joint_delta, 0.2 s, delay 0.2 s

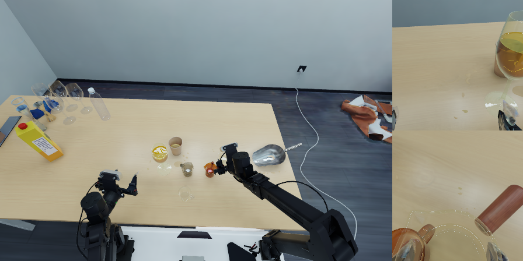R joints 29 75 39 0 7 3, 344 -135 123, 74 29 -61, 37 -93 1, 60. L joints 17 6 9 -14 27 6, 237 295 158, 96 -16 -22, -16 -99 1, 86. Camera -86 -2 872, 62 1 -78, 3 -100 1

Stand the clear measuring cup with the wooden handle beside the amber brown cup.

R568401419467537527489 L500500500500500500501
